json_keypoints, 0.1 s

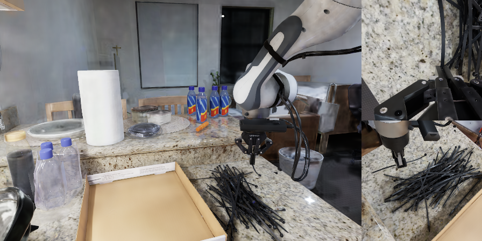R 541 -100 77, 3 -3 -100, 58 82 -1, 4. Camera 12 449 417, 87 -43 -25, -45 -89 -2
{"arm": {"points": [537.4, -96.4, 196.8, 534.1, -109.4, 77.0, 547.9, -89.9, 76.8]}}

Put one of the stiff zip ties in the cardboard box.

{"arm": {"points": [532.2, -93.9, 202.9, 528.3, -103.4, 83.0, 539.7, -87.0, 83.0]}}
